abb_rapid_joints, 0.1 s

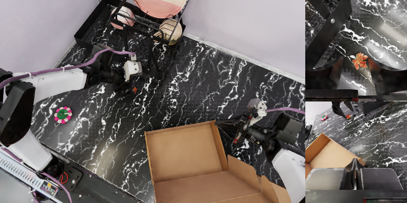R joints 0 118 70 -9 -76 -36, 403 -145 79, 14 97 -20, 92 -20 -34, 0. L joints -2 107 58 -5 35 39, 412 215 27, 46 -59 -66, -79 -61 -1, 66. Camera 146 -20 750, 31 17 -94, 45 -89 -1
T_ROB_R: MoveAbsJ [-0.1,118.2,69.6,-8.7,-75.8,-35.9], vmax, fine, tool0;
T_ROB_R: g_MoveTo 0.0;
T_ROB_L: MoveAbsJ [-2.0,107.0,58.2,-5.3,35.3,39.0], vmax, fine, tool0;
T_ROB_L: g_MoveTo 65.9;

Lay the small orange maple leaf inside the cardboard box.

T_ROB_R: MoveAbsJ [0.1,119.2,69.3,-9.4,-73.4,-35.9], vmax, fine, tool0;
T_ROB_L: MoveAbsJ [-2.5,107.0,56.6,-5.4,34.4,38.3], vmax, fine, tool0;
T_ROB_L: g_MoveTo 65.6;
